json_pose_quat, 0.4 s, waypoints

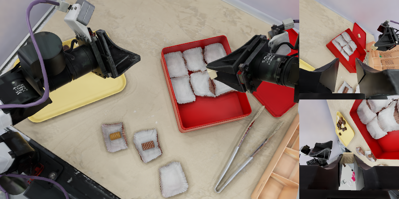R 420 -10 203, 8 77 -64, -13 -62 -77, 26. L 345 177 204, 90 -35 -27, -9 -75 66, 43. Camera 153 -2 751, 22 14 -96, 53 -85 0
{"right": {"position": [0.420, -0.010, 0.203], "rotation": [0.427, -0.901, 0.077, -0.006], "gripper": 0.026}, "left": {"position": [0.345, 0.177, 0.204], "rotation": [0.321, 0.782, 0.154, 0.511], "gripper": 0.043}}

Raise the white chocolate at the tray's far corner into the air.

{"right": {"position": [0.472, -0.070, 0.170], "rotation": [0.274, -0.939, -0.100, -0.184], "gripper": 0.015}, "left": {"position": [0.380, 0.282, 0.144], "rotation": [0.114, 0.875, 0.300, 0.361], "gripper": 0.044}}
